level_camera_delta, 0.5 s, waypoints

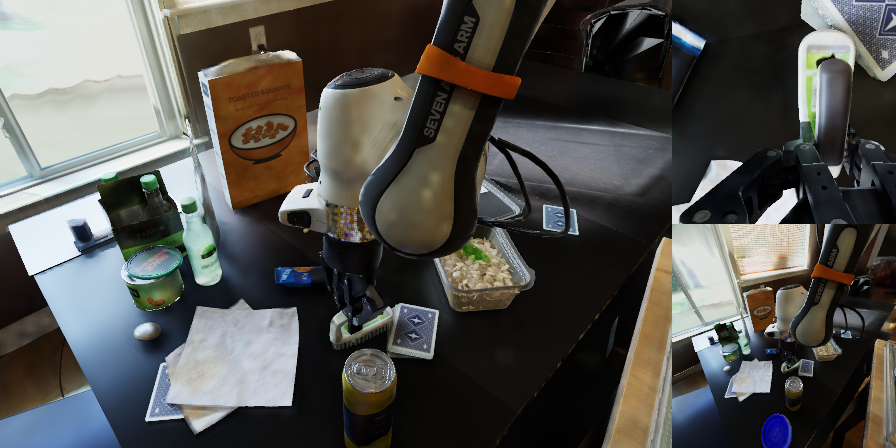R 7 488 416, -3 100 -4, 53 -2 -85, 19. Camera 538, -2 61 80, 100 3 0

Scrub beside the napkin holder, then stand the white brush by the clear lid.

R500424525501535502481
